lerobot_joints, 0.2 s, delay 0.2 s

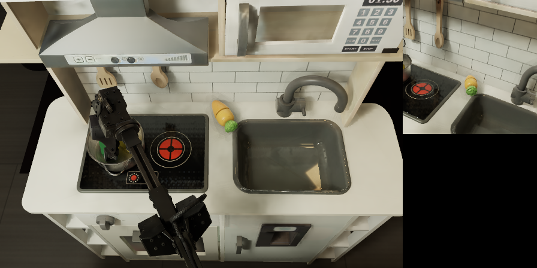R joints 26 39 -45 15 94 -79, 381 235 40, -9 27 -96, -96 -28 1, 46. Camera -5 16 727, 50 2 -86, -4 -100 -5
{"j1.pos": 26.5, "j2.pos": 39.4, "j3.pos": -45.1, "j4.pos": 15.3, "j5.pos": 94.0, "j6.pos": -78.8, "grip.pos": 91}

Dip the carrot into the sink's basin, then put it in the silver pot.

{"j1.pos": 26.3, "j2.pos": 25.9, "j3.pos": -33.5, "j4.pos": 12.5, "j5.pos": 82.9, "j6.pos": -78.4, "grip.pos": 91}
